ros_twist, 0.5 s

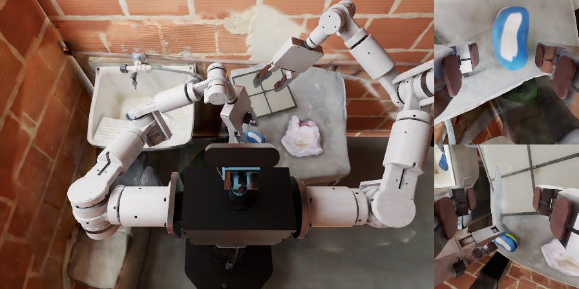R 612 -169 194, 9 41 -91, 6 -91 -40, 101. L 433 -96 56, -1 -35 -94, -88 44 -16, 101. Camera -199 45 1152, 47 1 -88, 0 -100 -1

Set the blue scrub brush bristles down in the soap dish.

right_twist: {linear: {x: 0.000, y: 0.000, z: 0.000}, angular: {x: 0.00, y: 0.00, z: 0.00}}
right_gripper: {position: 0.101}
left_twist: {linear: {x: -0.003, y: -0.009, z: -0.028}, angular: {x: 0.01, y: 0.02, z: 0.01}}
left_gripper: {position: 0.062}
